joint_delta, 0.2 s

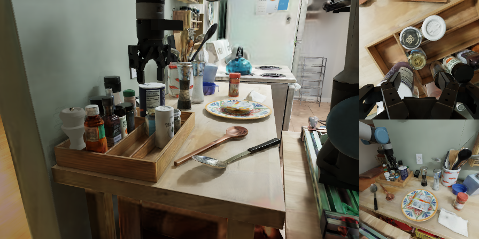R joints -189 -84 107 -115 -89 186, 527 56 187, 3 1 -100, 25 97 2, 64. Camera 128 645 311, 44 -84 -34, -89 -46 0

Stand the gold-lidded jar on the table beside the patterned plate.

R499518517472499525501
